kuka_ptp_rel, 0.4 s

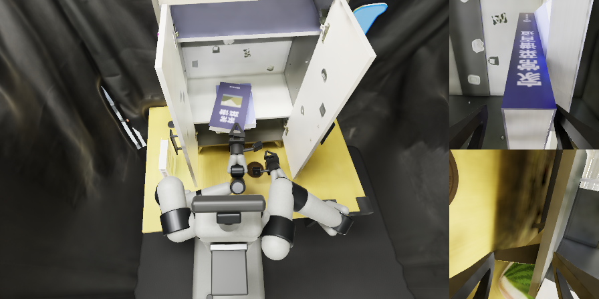R joints 11 67 -33 -123 -52 26 2, 423 -225 126, 88 16 -46, 43 19 88, 56. L joints -8 17 -73 -120 -120 71 -39, 431 -49 388, 100 -2 2, 2 -1 -100, 61. Camera -176 11 1321, 48 -1 -88, -3 -100 -1

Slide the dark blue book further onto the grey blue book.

R: GRIP(56.2)
L: PTP_REL {A1 1.63, A2 4.52, A3 -5.57, A4 -5.06, A5 -6.61, A6 0.14, A7 -2.22}
L: GRIP(62.0)
